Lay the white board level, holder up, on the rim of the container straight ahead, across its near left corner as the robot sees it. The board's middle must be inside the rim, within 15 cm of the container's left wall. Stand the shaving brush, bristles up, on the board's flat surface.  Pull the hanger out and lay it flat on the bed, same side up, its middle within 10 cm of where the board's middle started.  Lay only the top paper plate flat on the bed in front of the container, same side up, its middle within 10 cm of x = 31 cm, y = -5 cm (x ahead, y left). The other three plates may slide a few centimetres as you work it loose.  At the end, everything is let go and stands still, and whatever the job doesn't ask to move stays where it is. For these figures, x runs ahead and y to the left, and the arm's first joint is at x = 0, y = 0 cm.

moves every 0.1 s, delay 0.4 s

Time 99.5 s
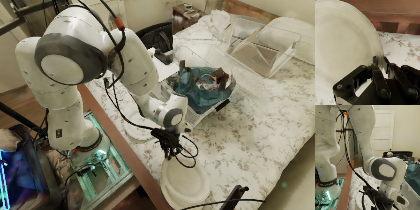C555 R512697301488582444424528558018e452546328

R507502494499502504490
R505503497499501504490
R504503499499501504490
R503503501499501504490
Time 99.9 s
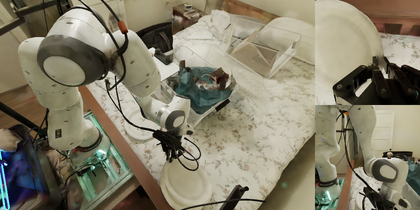C555 R514696298487582444424528558018e453547328

R503503501499501504490
R503502501499501504490
R504502502
R503502502
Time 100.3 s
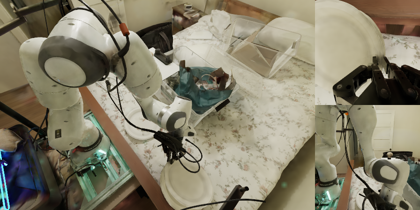C555 R514696297486581444424528559018e454547328

R502502503
R500501502
hold
hold
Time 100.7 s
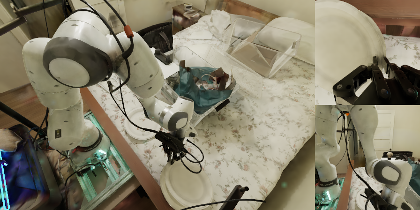C555 R515697296484581443424526559018e455548328

hold
hold
hold
hold
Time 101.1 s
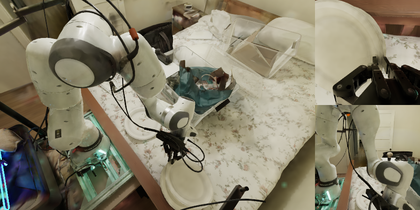C555 R515697297483580443424526559018e456549329

hold
hold
hold
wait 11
R498506497503502502490
